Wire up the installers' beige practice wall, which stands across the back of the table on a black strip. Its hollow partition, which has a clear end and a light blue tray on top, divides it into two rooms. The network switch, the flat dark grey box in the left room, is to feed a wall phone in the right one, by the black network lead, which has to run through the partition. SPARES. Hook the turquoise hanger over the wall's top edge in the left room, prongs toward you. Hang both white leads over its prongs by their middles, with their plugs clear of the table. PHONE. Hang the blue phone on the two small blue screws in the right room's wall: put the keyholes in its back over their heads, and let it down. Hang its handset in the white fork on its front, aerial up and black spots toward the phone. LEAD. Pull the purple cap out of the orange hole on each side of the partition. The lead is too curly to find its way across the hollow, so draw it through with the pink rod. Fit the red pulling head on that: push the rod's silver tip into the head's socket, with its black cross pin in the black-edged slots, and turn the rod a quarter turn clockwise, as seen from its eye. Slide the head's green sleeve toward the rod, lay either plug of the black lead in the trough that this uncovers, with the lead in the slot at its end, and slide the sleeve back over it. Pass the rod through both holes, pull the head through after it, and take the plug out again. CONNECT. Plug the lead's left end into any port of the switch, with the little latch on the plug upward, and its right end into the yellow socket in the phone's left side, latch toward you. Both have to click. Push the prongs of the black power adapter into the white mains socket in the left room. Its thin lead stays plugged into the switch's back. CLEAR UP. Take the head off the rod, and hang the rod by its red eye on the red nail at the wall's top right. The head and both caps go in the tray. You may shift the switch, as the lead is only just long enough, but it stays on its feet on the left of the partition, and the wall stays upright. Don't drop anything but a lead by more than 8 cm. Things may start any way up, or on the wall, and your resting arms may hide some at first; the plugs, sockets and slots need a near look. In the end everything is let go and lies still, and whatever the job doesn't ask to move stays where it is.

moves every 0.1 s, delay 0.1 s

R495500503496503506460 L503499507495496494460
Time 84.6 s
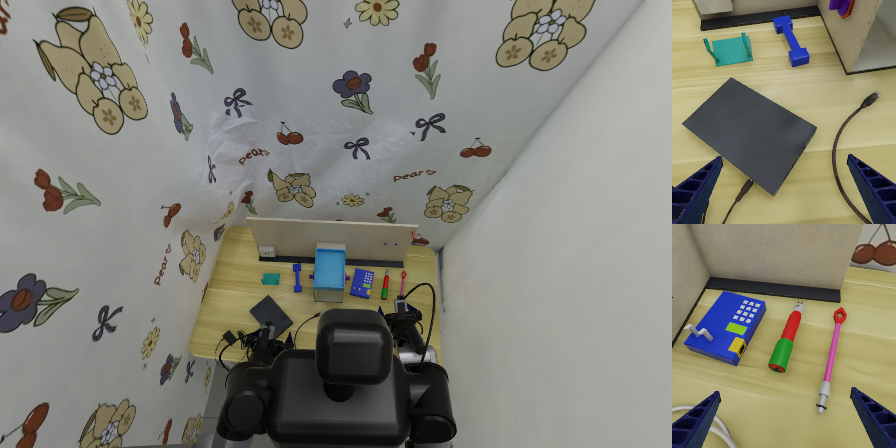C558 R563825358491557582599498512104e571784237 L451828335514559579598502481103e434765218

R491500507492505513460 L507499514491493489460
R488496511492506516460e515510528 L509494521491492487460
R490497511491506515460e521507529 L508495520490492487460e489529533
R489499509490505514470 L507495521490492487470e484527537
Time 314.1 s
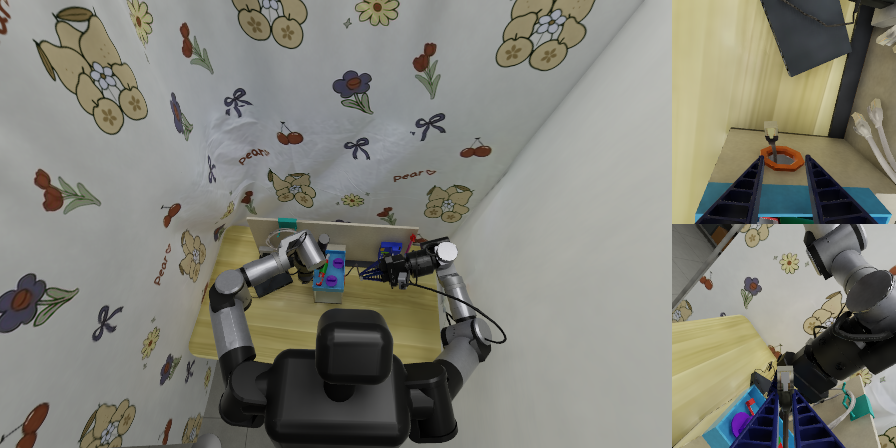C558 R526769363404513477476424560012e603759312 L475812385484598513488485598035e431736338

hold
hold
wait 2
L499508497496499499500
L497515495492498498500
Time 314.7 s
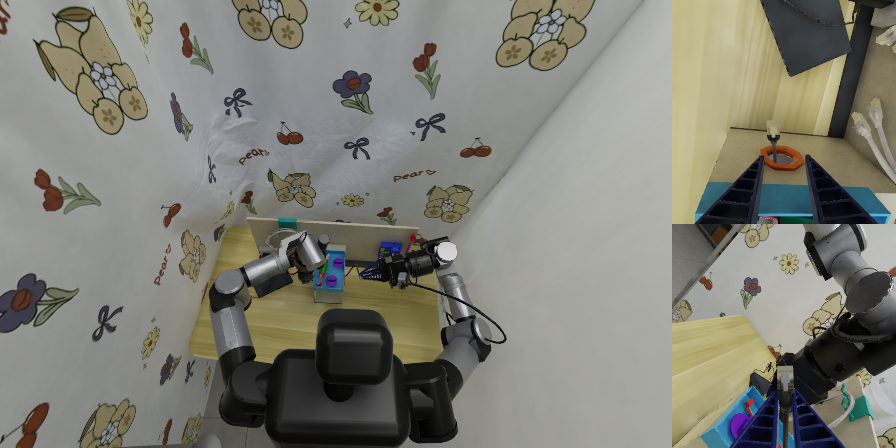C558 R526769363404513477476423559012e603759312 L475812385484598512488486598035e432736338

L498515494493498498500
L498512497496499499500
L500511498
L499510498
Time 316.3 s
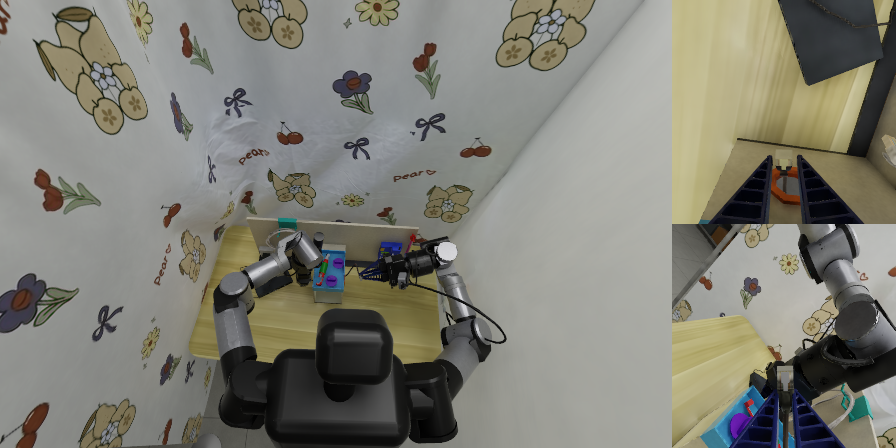C558 R526769363404513477476423559012e603759312 L473822384486599504486494599017e433741337

L501501499500500500488
L500501499500500500488
L500500500500500500488
hold
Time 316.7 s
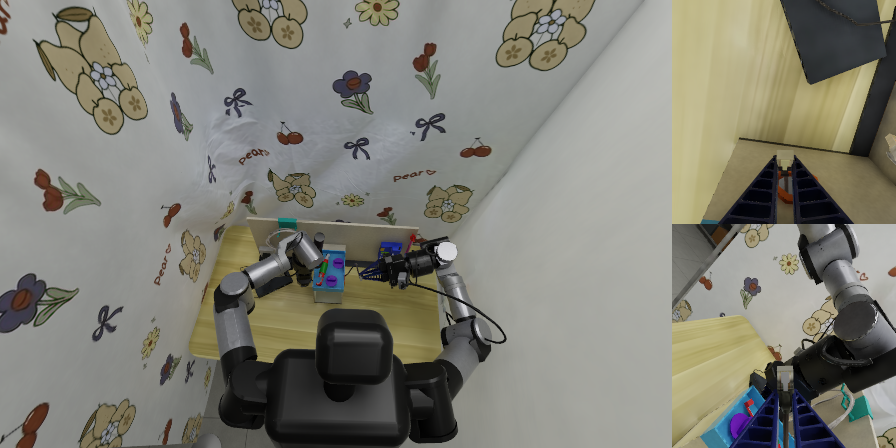C558 R526769363404513477476423559012e603759312 L474822383486599504486494599013e434741337

hold
hold
hold
R493500508508498496490
R486500516515497493490
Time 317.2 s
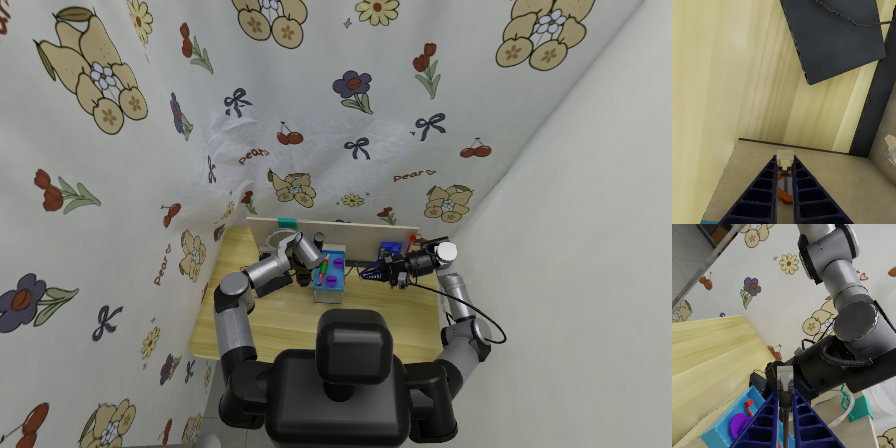C558 R525769364404514477475422558012e602758313 L474822384486599504486494599013e434741337

R483499520518497492490
R484502520517497491490
R486504519516497491490
R488506519516498491490
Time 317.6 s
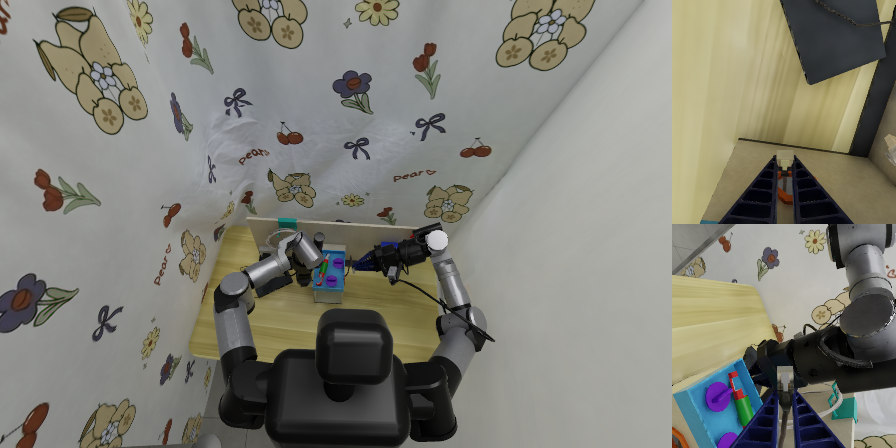C558 R520769372408532478462415536012e598753319 L474822384486599504486494599013e433741337

R492510519516499489490 L498503500499508500490
R495512518515499488490 L496507500498516499490
R499516518514499488490 L493509499497518499490
R502519518514500487490 L492510498497518499490
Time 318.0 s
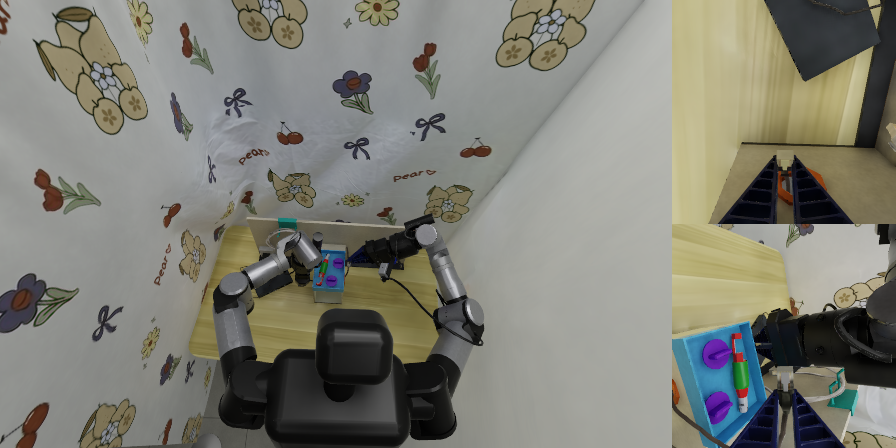C558 R517774380414550486448416517012e596749323 L473823384488599504502496600013e433741337

R506523518513501486490 L493510498497518499490
R509525517513501486490 L492511497497518499490
R513529516512502485490 L492511497497517499490
R515530515510503485490 L491511496497516500490
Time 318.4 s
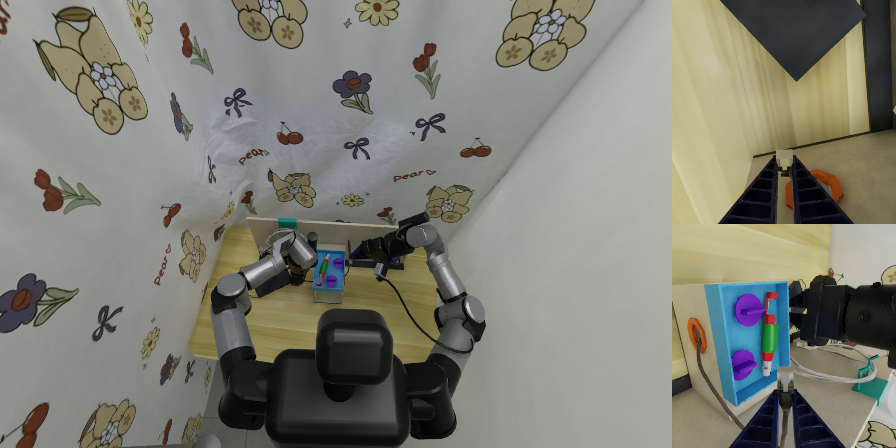C558 R520783388426568499432426503012e596746324 L472826385491599505530498596013e431742337

R510521509506502490490 L492509495498510501490
R511522508506502490490 L492511494498511501490
R516528513509503487490 L492513494498516501490
R512522508506502491490 L492511494498510501490
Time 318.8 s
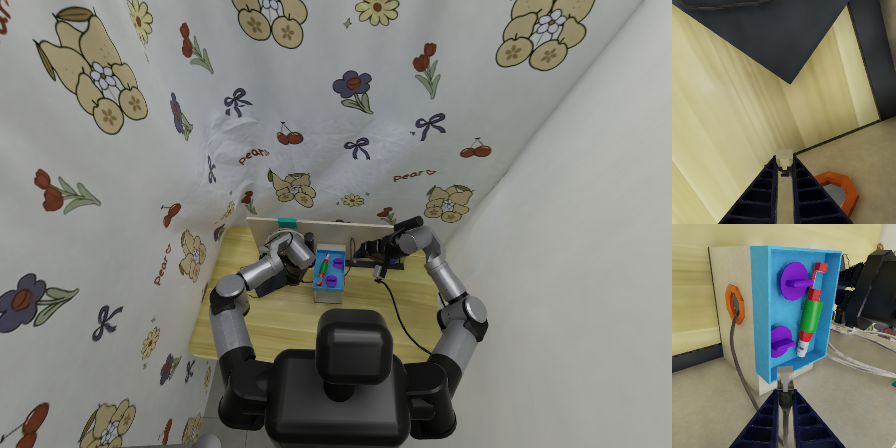C558 R525792393439579510421439498012e598746323 L470828385493600506548499588013e430742336

R511519507507502491490 L491513494498511501490
R515523511511502487490 L490516493498517501490
R515525509512501485490 L489519492499518502490
R514522508512501485490 L489520491499518502490e493513493
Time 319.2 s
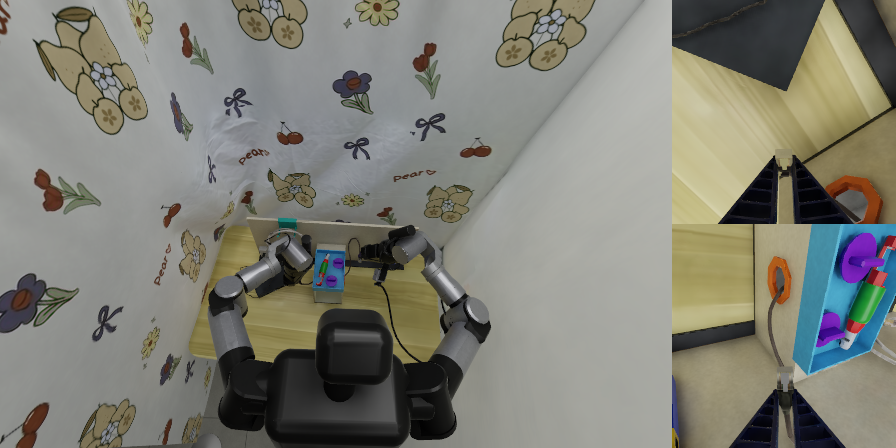C558 R531801397454586523412454494012e599747321 L468832385494600507566498576013e428744335

R512518507513500486490 L490521490499519502490e493514493
R510516505513499486490 L490522489499518502490
R509512503513498486490 L492523491500516502490
R508508503514498487490e500515492 L492524491499513502490
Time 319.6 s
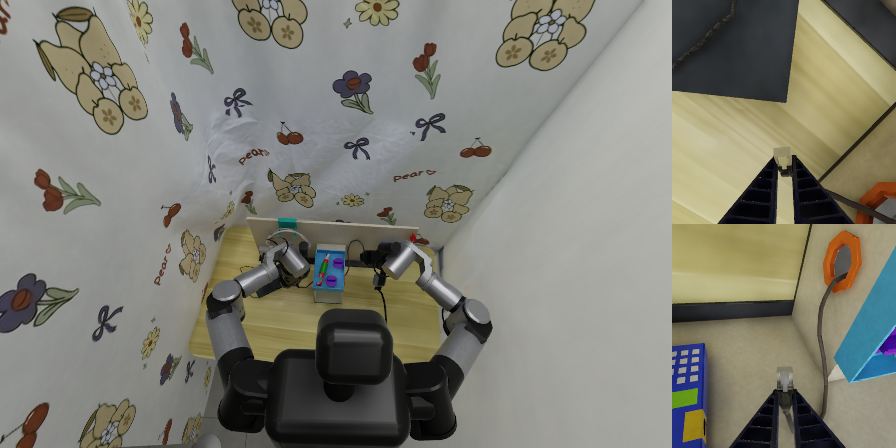C558 R536807401472587540404475487012e601749319 L466838384495599511583498555013e426747333

R507505502514497487490e499520490 L491527491498508502490
R504504499513497488490 L492529492498504501490
R504502500514496488490 L496519492
R504503499514496487490 L493511491498501502490
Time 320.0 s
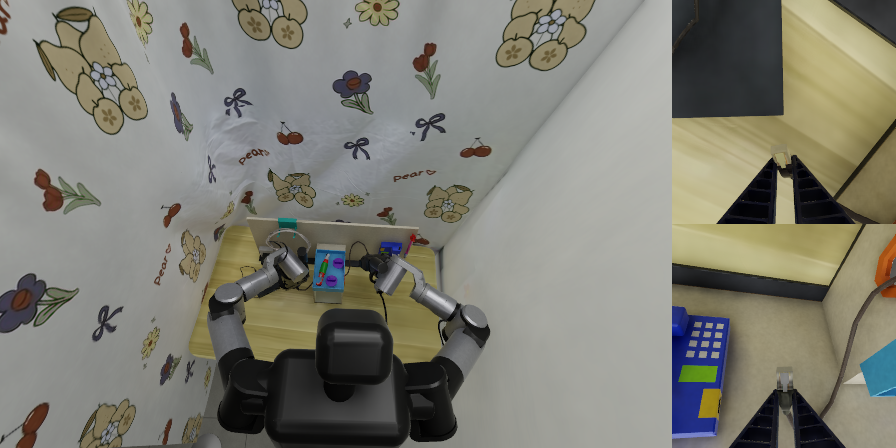C558 R539809402487581557402498481012e601755316 L465845384497599513589497546014e427750332

R505503499514496487490e494527485 L493507492498500502490
R504502499514496487490e493531482 L494507492498500502490
R505503499514497488490 L495507492
R505502500514497487490 L495507492
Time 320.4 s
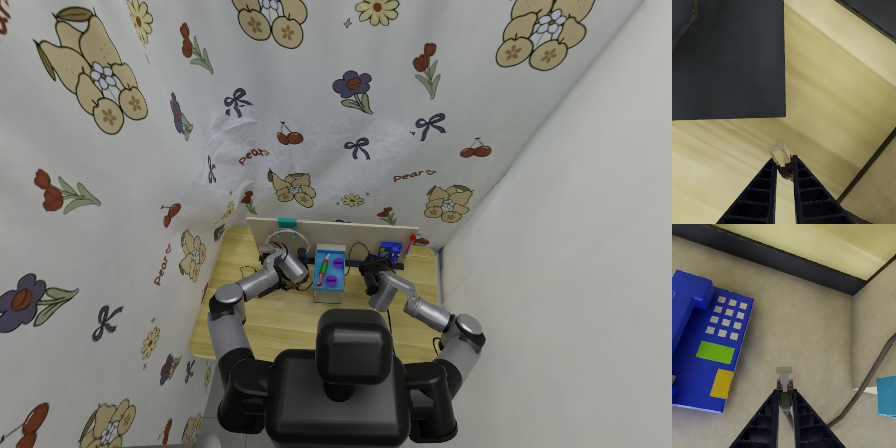C558 R542809403498569573405522478012e599763311 L465846384496599513589497546015e427751332

R504504499513497488490 L495506492
R504503499513496488490e494523479 L494506492
R505504499514496487490e493525476 L494506492
R508505499514498487490 L495506492
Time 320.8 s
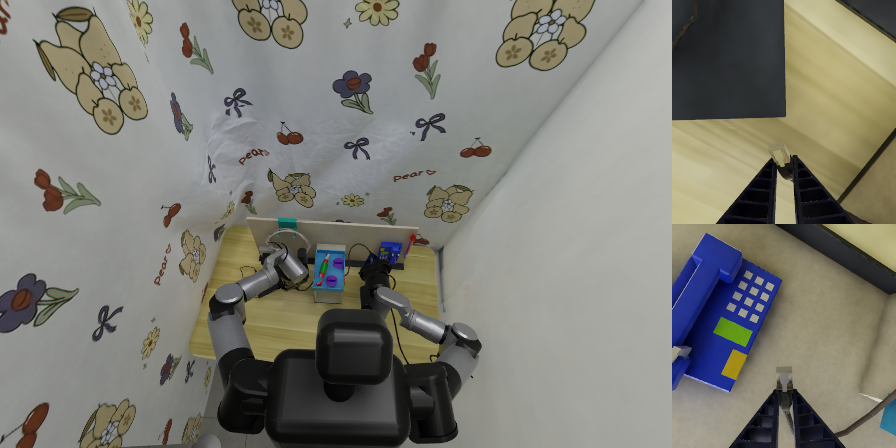C558 R544808403505551586412544479012e598769305 L465846384496599513589497546015e427751332

R506505499513497487490 L495506492
R505505499512497487490 L494506492
R505505500512497486490e492516483 L494506492
R503505501511497486490e490516483 L495506493
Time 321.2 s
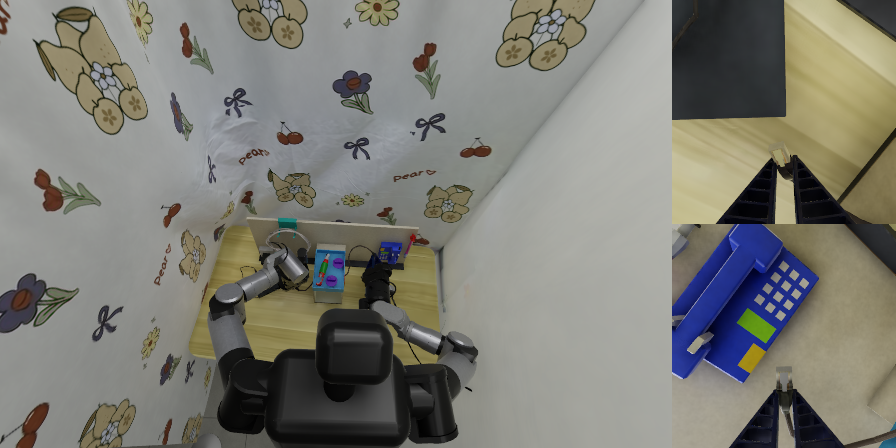C558 R546808404509531595424563487012e596775300 L465846384496599513589498546015e427751332

R504506501509498486490 L494506493
R503503502509498485490 L495506493
R500503503508498484490 L496506493
R498502505507498484490 L497505493
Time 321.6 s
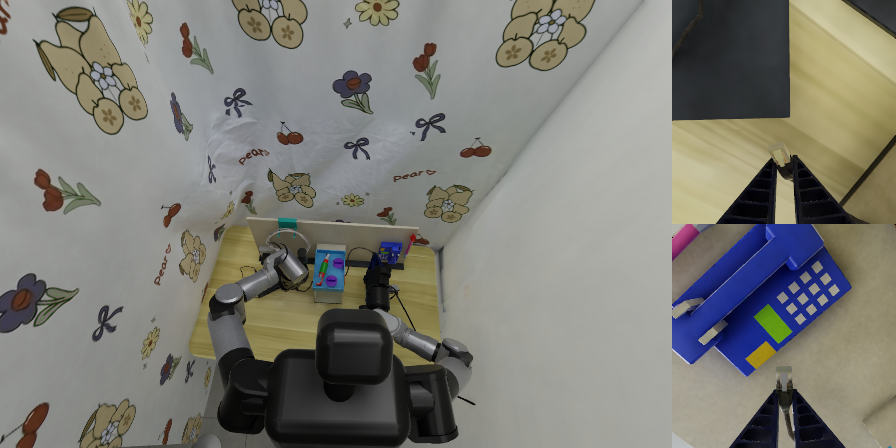C558 R547809405511515598439579495012e593779296 L464847383495599512589498546015e427751332

R497501506506498483490e490506499 L498504494
R497501506505498483490e491505499 L498504494
R497502505503499483490 L498504495
R495501506502499481490 L498503496
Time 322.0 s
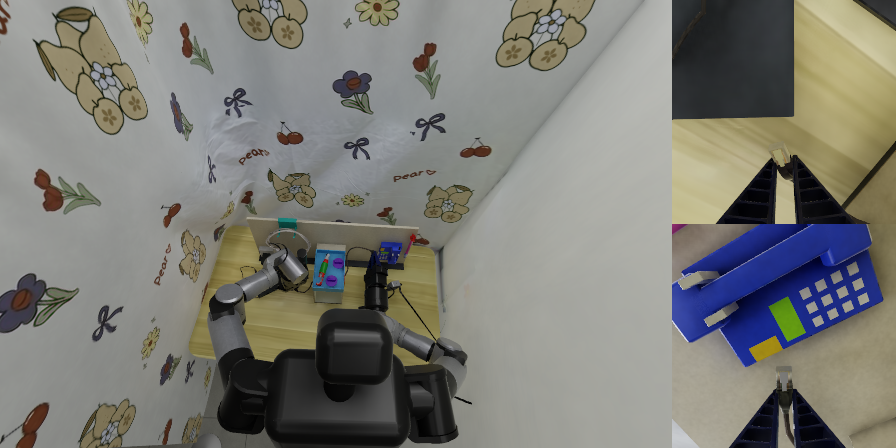C558 R546808407511505599460592500012e589780297 L464847383495599512589499546015e427751332

R492499507502499483490 L498503496
R493500507501499485490 L499503496
R494500506500499488490 L499502497
R495500504500500491490 L499502497
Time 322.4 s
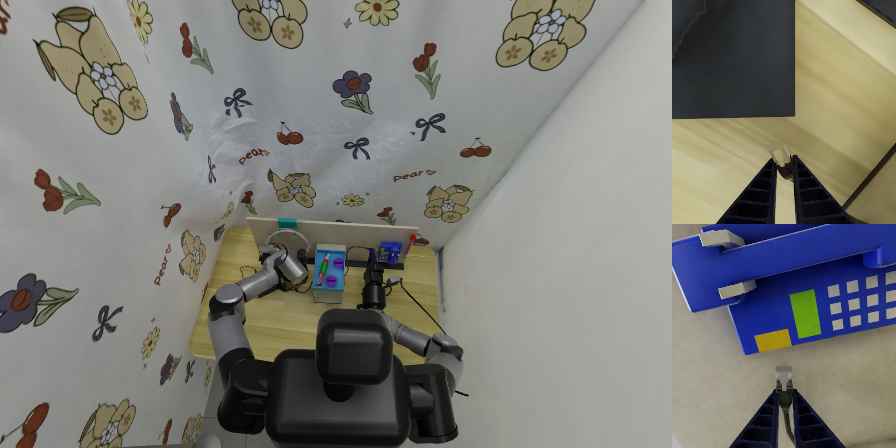C558 R544808410510501600482598501012e587780301 L464847383495599512589499546015e427751332

R495500503499500492490 L499502497
R495501503499500492490 L499502497
R495500504500500492490 L499502497
R495500504500500492490 L499502497
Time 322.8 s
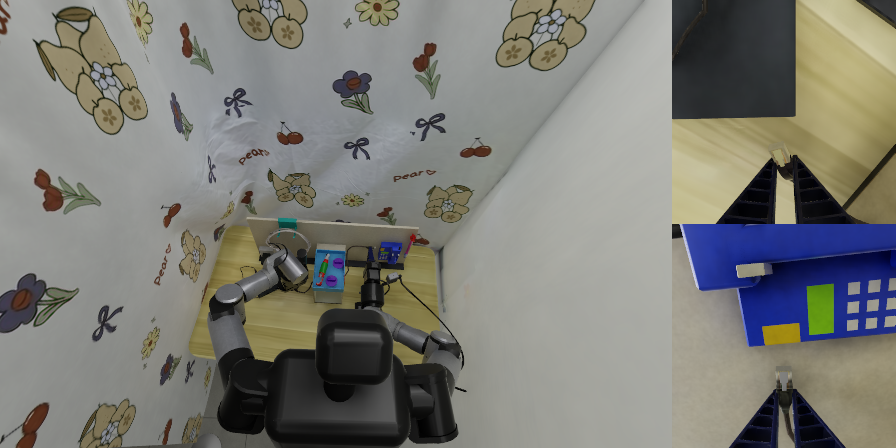C558 R542808412510500599494600500012e586779302 L464847383495599512589499546015e427751332

R497500502500500495490 L499502497
L499502497
L499502497
L499502497
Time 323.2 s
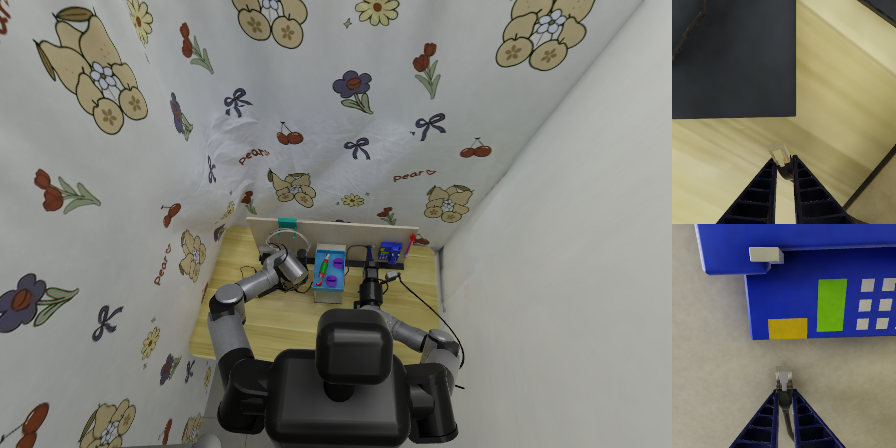C558 R541808413510500599500600500012e585779303 L464847383495599512589499546015e427751332

L499502497
L500502497
L500502497
L499502498
L500502498
L499504499500500501490
L499506499502500501490
L500506499
L499506499502501501490
L499506501503500502490
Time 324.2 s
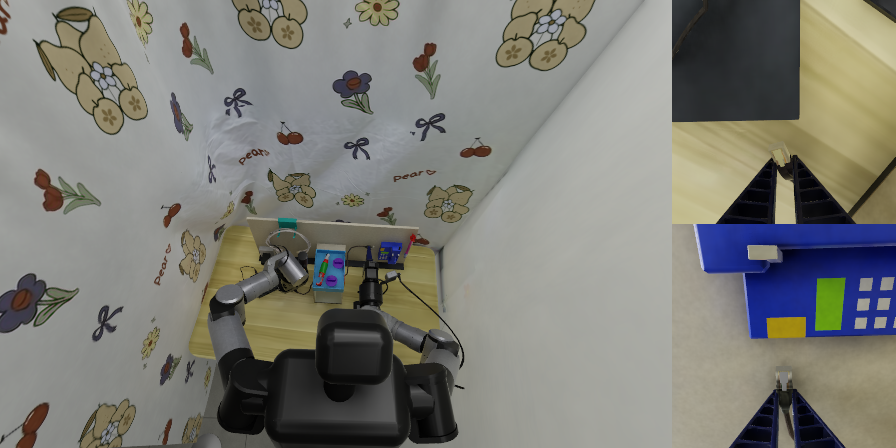C558 R541808413510500600500600500012e584779303 L463849383493599514589500546015e427752331

L500506500502500502490
L501505500507501504490
L500504500513500506490
L502505496513501507490
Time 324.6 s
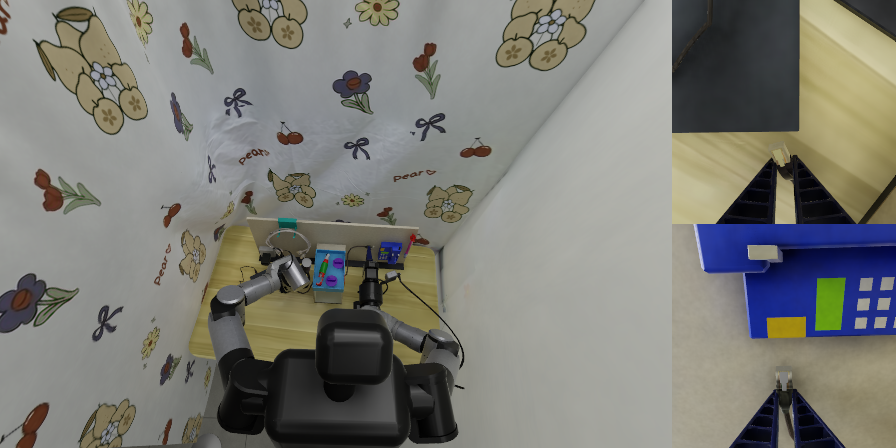C558 R541808413510500600500600500012e584779303 L462850385488596524588500547015e427753331

L501505496512501507490
L501505495506501504490
L501507493
L501507495
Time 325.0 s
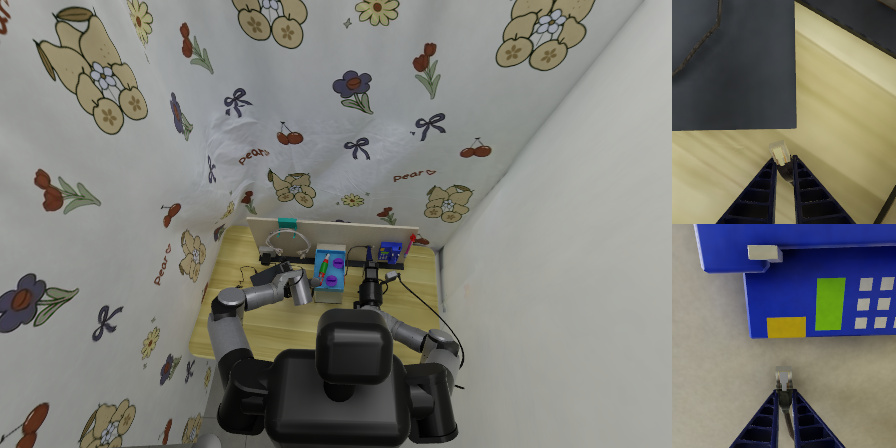C558 R541808413510500600500600500012e584779303 L462851385481591538589499546015e426755330

L501507495
L501508494
L501508494
L501508493
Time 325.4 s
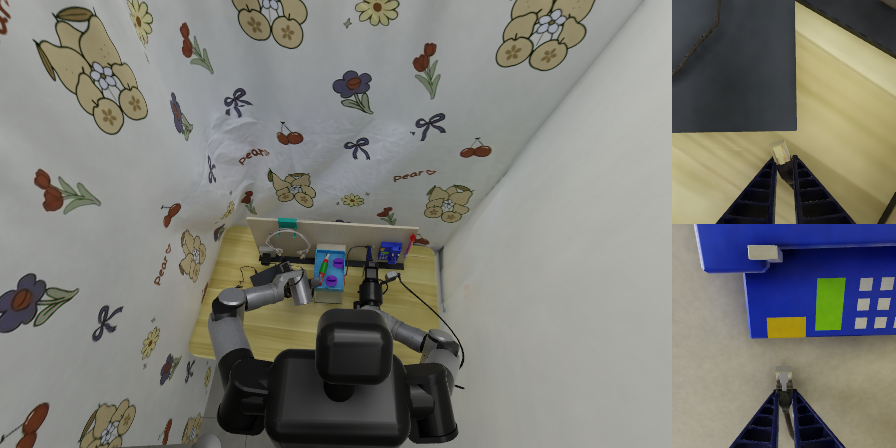C558 R541808413510500600500600500012e584779303 L462851386481591538589499546015e426755330

L500500500500500500490
hold
L500500499
hold
L501500497496500498490
L501500494492500496490
L501500495491500496490
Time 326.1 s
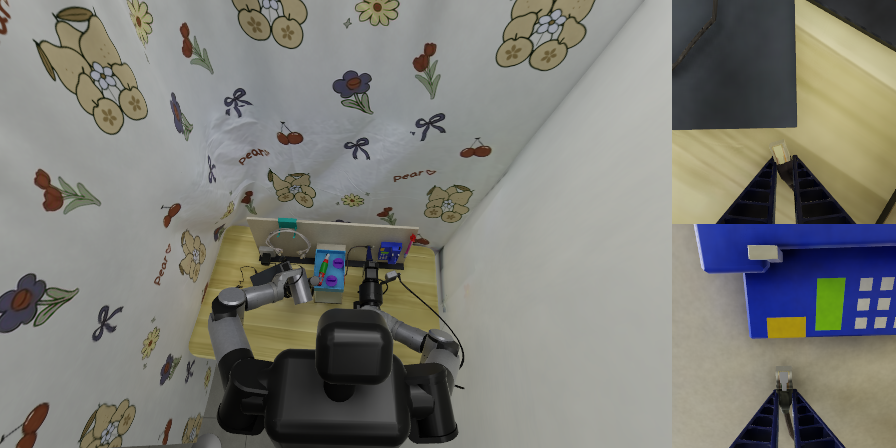C558 R541808413510500600500600500012e584779303 L463852384483592534589500546015e426755330

L501500496493500497490
L502500498491500495490
L502501499487500492490
L501501501485499491490
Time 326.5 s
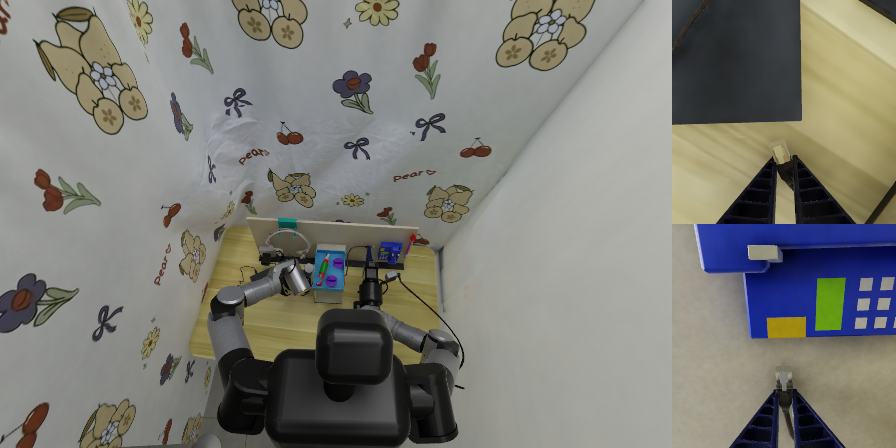C558 R541808413510500600500600500012e584779303 L463852382489597520589501545015e427753331

L501500500485499491490
L501500500491498495490
hold
L502500502
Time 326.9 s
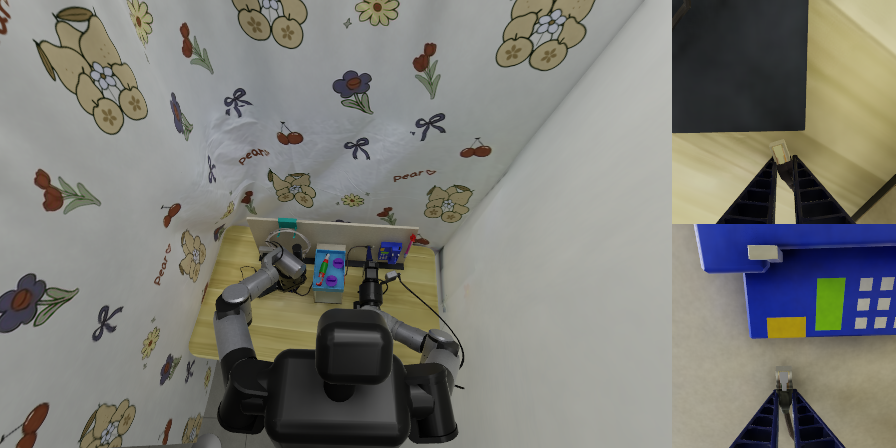C558 R541808413510500600500600500012e584779303 L463852382498600504589500546015e431753332

L502500502
hold
hold
hold
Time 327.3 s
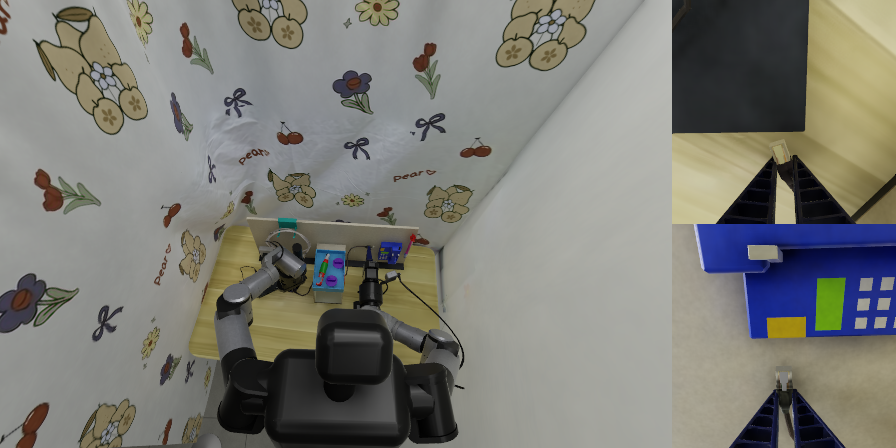C558 R541808413510500600500600500012e584779303 L463852382498600503589501546015e431753332

hold
L500499503503506501490
L499497505505510501490
L499496505506512501490
L499496505506512502490
L499497504505512502490
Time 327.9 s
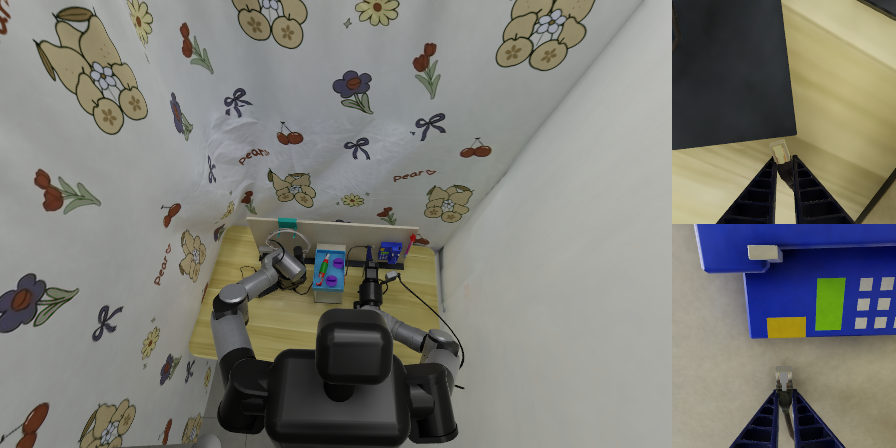C558 R541808413510500600500600500012e584779303 L462850384497599511594500534015e429752332

L498496504505512501490
L499497503503507501490
hold
hold
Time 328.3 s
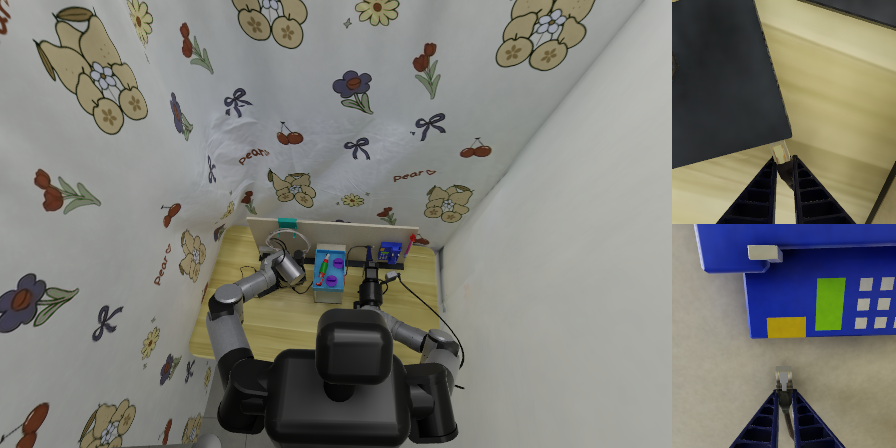C558 R541808413510500600500600500012e584779303 L461849386497599516598500522015e426751331

hold
hold
L499500503
L497500505501501500490
L497500506
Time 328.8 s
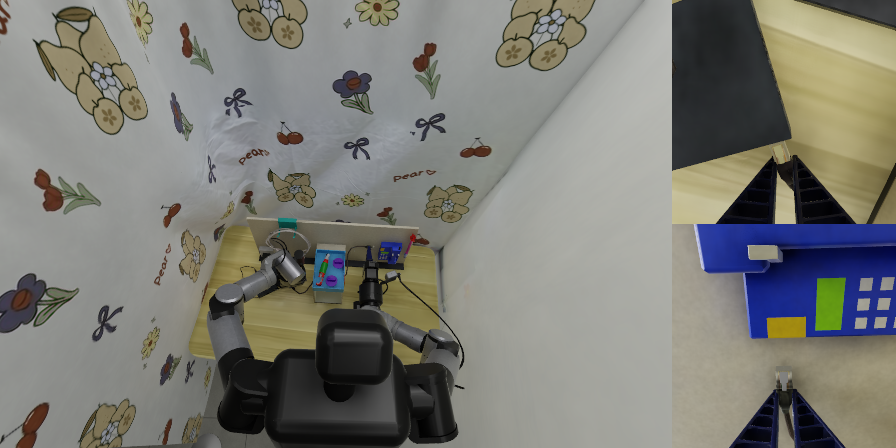C558 R541808413510500600500600500012e584779303 L461849386496599517598500521015e426751332

L497500506
L497500505
L497499506
L497499506
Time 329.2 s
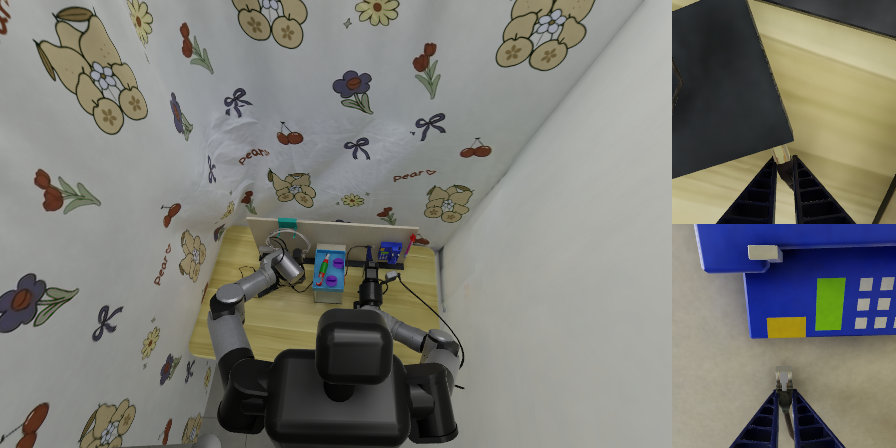C558 R541808413510500600500600500012e584779303 L460850388497599517598500520015e427751332

L496499507
L496498507
L496498506
L496497506
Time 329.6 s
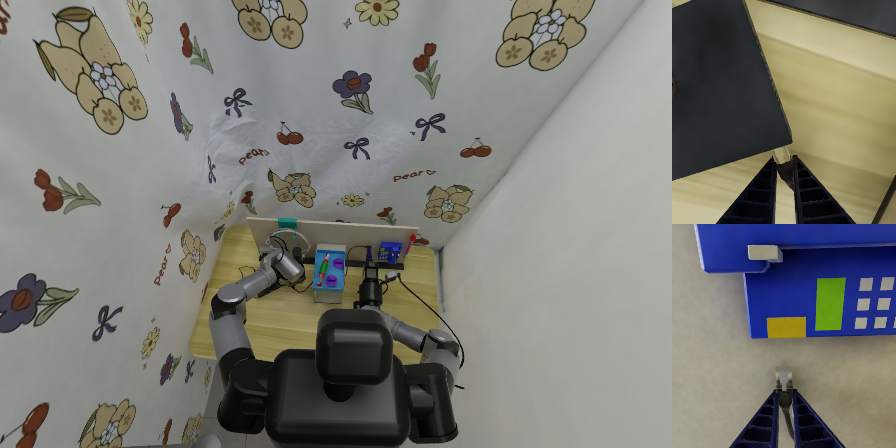C558 R541808413510500600500600500012e584779303 L461850388497599516598500520015e428751332

L496497506
L496498506
L496498506
L496497506
L496497506
L497498504
L499499502501500500490
L498499502
L499499501
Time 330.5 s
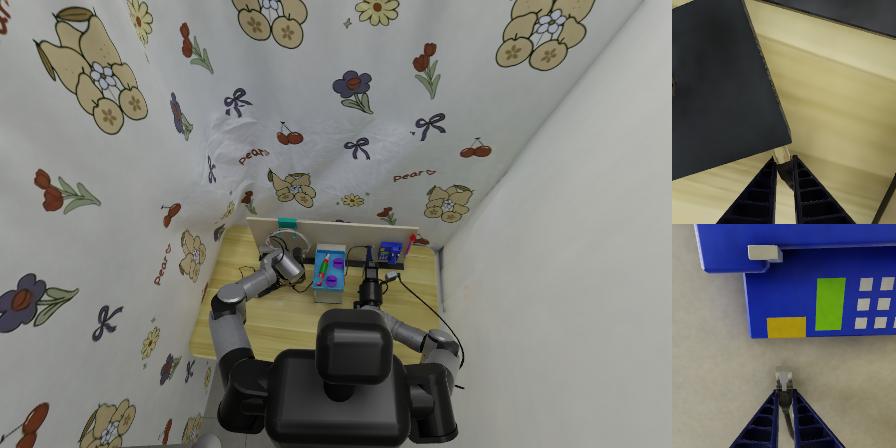C558 R541808413510500600500600500012e584779303 L461850388497599516598500520015e428751332

L501500499
hold
L501500498500497500490
L501498497500495500490
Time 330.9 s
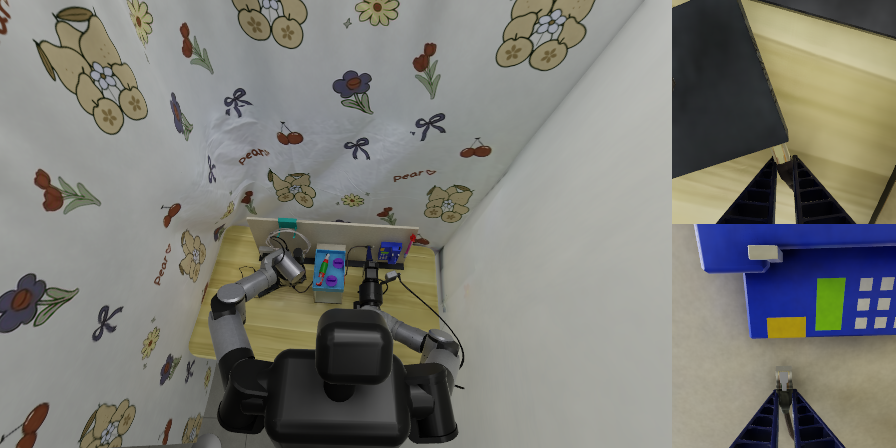C558 R541808413510500600500600500012e584779303 L461850388497599517598500521015e427751332

L501498497500497500490
hold
hold
hold
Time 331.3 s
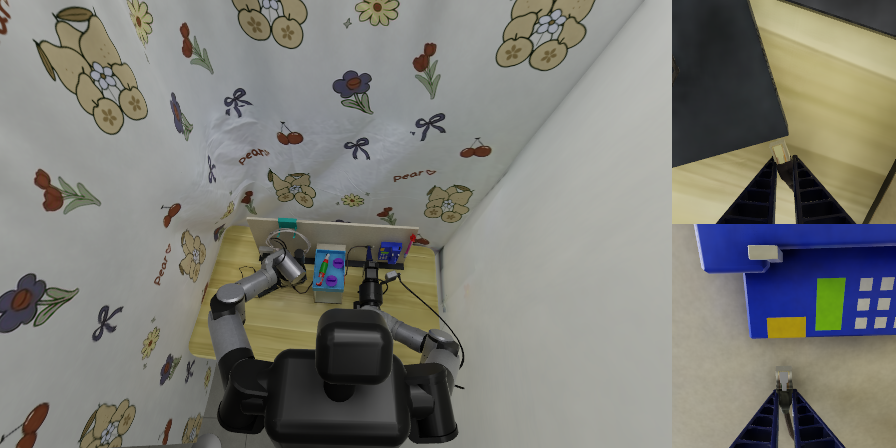C558 R541808413510500600500600500012e584779303 L462849387496599517597500524015e427751332

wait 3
L500502501501500500490
L499503501502501501490
L498504500502502501490
L498503501
L497502502
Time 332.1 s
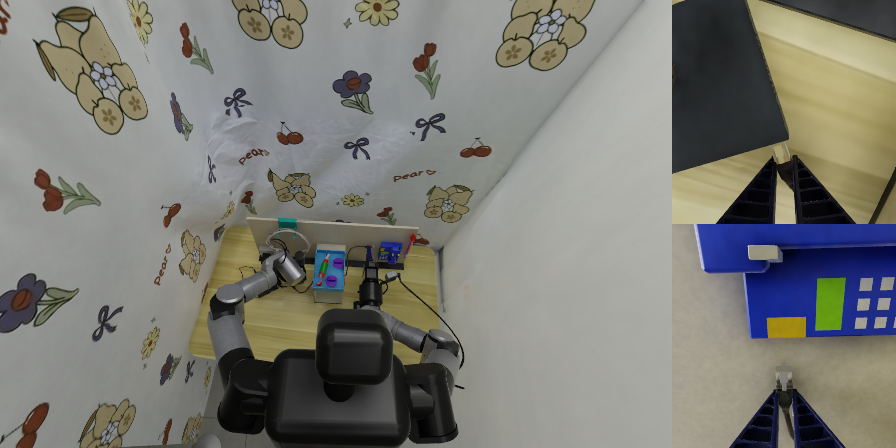C558 R541808413510500600500600500012e584779303 L461850388496598519597500523015e427751332

L497501503
L498501503
L497500504
L497499505
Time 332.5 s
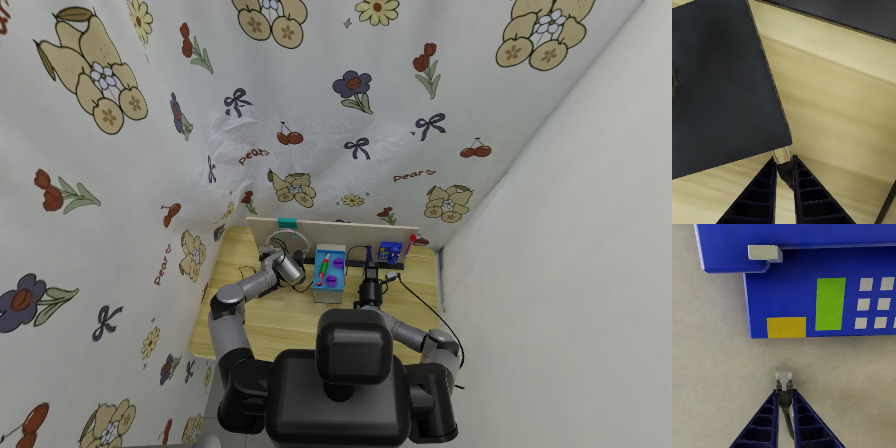C558 R541808413510500600500600500012e584779303 L461851388496598519597500523015e427752332

L497499506
L498499504
L499499503
L499499503
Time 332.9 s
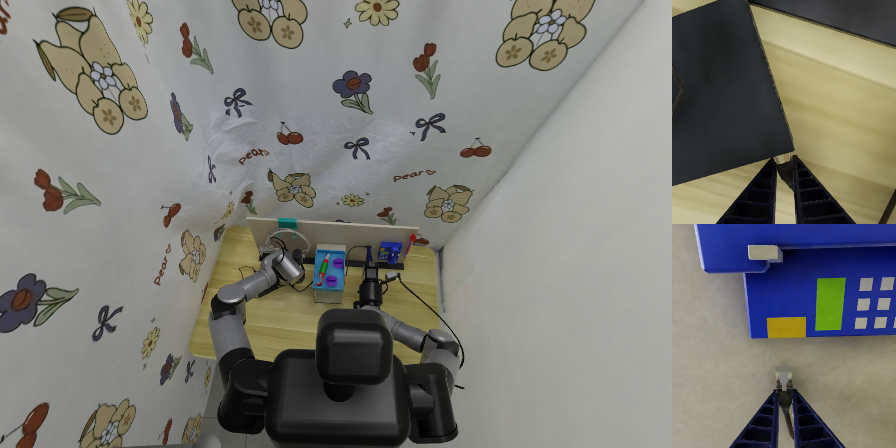C558 R541808413510500600500600500012e584779303 L460851389496598518597500523015e427752332

L499499503
L499499502
L499499502
L499499502
L499499502
L499499502
L499499502
L498499503
L498499504
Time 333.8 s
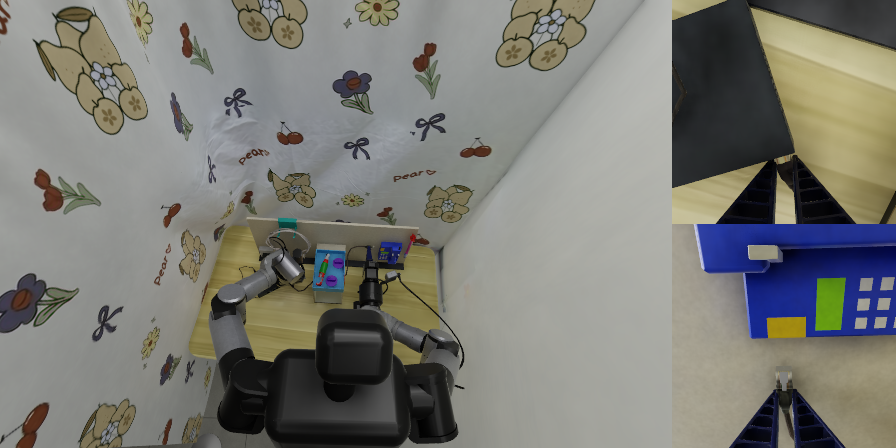C558 R541808413510500600500600500012e584779303 L460851389496598519597500523015e428752332

L498500504
L498500503
L500500500
hold
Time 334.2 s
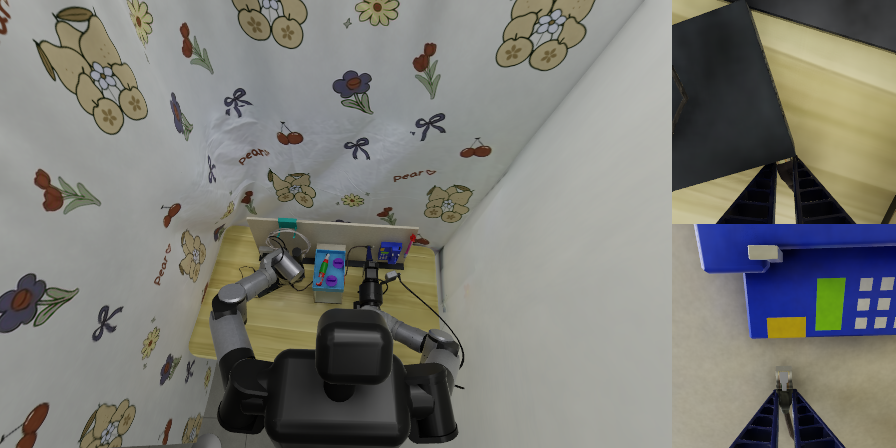C558 R541808413510500600500600500012e584779303 L460851390496598518597500523015e428752332

hold
hold
hold
L499501501499498500490
L499501502499496500490
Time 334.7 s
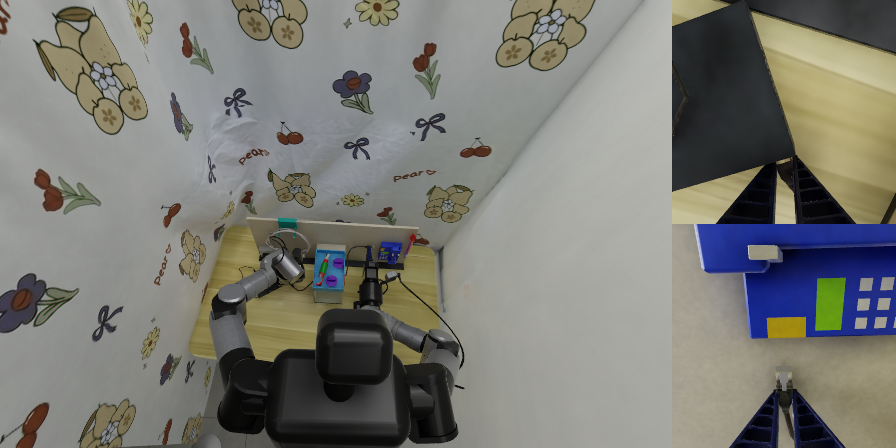C558 R541808413510500600500600500012e584779303 L460851390496598519597500523015e428752332

L498500503500495500490
L498500503501494500490
L498500503500494500490
L497500503500495500490
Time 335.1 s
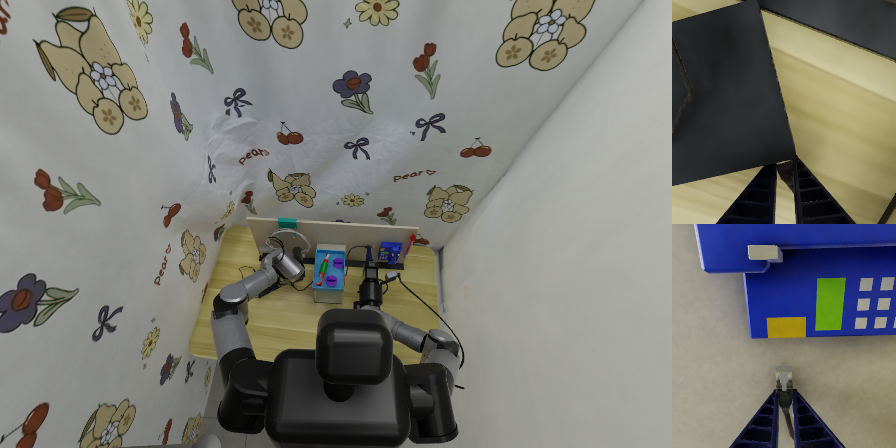C558 R541808413510500600500600500012e584779303 L460851390495598517595500530015e429752332

L497500504501494500490
L497500504501494501490
L497500504501495501490
L497500504501495501490
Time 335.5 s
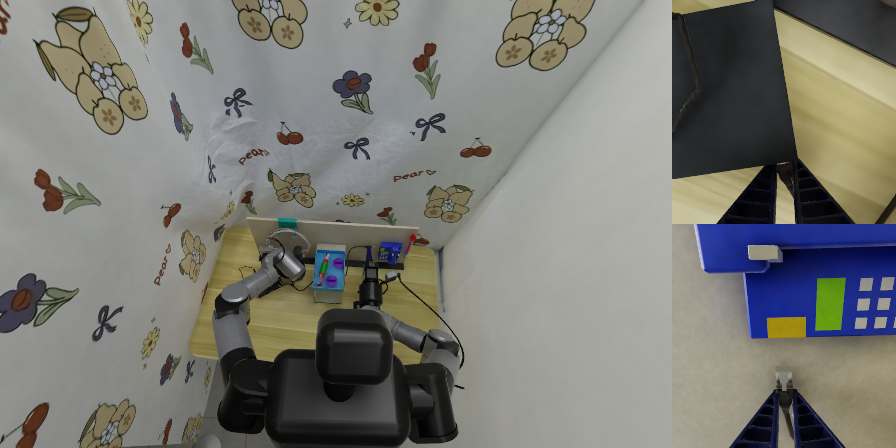C558 R541808413510500600500600500012e584779303 L459851390494598517593500537014e430752333

L497500504501497500490
L497500504
L497500504
L497500504
